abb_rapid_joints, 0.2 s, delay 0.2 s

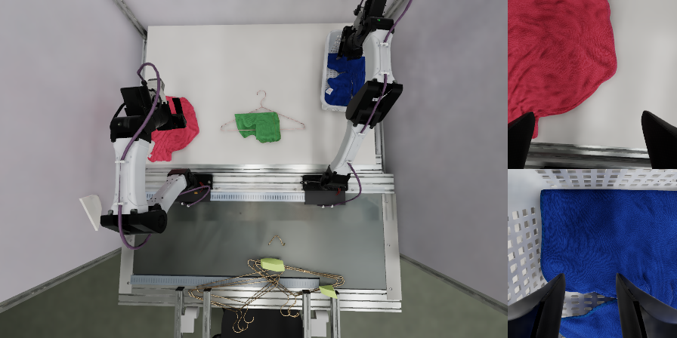R joints -8 139 130 -53 0 -1, 554 -375 84, 47 -6 -88, -11 -99 1, 39. L joints 4 60 58 -56 -1 -1, 232 325 176, 52 4 -85, 8 -100 0, 84. Camera -6 -6 853, 8 3 -100, 1 -100 -3
T_ROB_R: MoveAbsJ [-7.5,139.4,130.3,-52.7,0.3,-1.2], vmax, fine, tool0;
T_ROB_R: g_MoveTo 39.2;
T_ROB_L: MoveAbsJ [3.5,60.3,57.6,-56.4,-1.0,-0.7], vmax, fine, tool0;
T_ROB_L: g_MoveTo 84.4;

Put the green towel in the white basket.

T_ROB_R: MoveAbsJ [-7.4,136.3,132.6,-56.6,-0.2,-1.1], vmax, fine, tool0;
T_ROB_R: g_MoveTo 49.5;
